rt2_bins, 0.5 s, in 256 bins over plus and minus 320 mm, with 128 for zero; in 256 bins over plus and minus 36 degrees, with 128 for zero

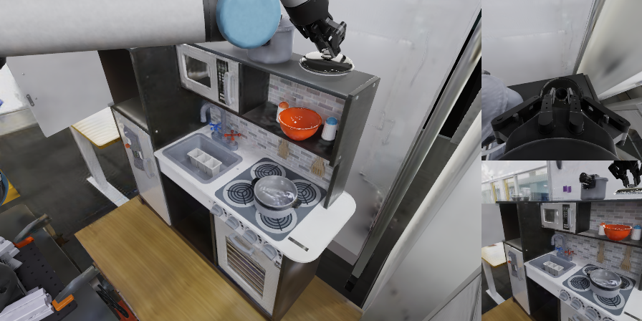R 752 -373 432, 64 -19 -75, -29 -96 0, 28. Camera 142 -620 628, 60 48 -64, 63 -78 0

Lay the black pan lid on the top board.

0 128 128 124 128 128 128 255
